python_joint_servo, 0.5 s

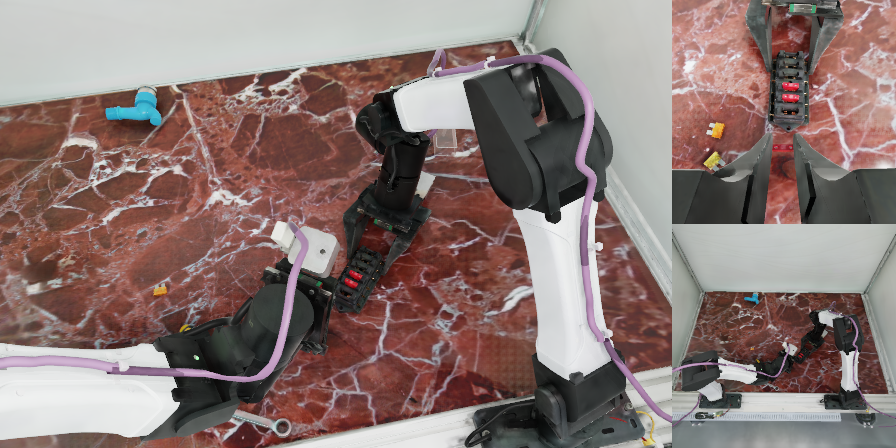R joints 17 125 83 -60 -18 54, 289 -135 10, -29 23 -93, 64 77 0, 53. L joints -73 90 35 28 -31 -17, 195 -46 98, 72 -58 -38, -61 -79 4, 17. Camera -118 -3 724, 55 -11 -83, -19 -98 0
right.servo_j([0.291, 2.187, 1.450, -1.049, -0.317, 0.946])
right.gripper.move(0.053)
left.servo_j([-1.269, 1.567, 0.606, 0.495, -0.543, -0.300])
left.gripper.move(0.017)

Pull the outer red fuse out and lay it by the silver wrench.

right.servo_j([0.295, 2.226, 1.431, -0.978, -0.219, 0.945])
right.gripper.move(0.011)
left.servo_j([-1.314, 1.314, 0.635, -0.166, -0.478, -0.471])
left.gripper.move(0.000)
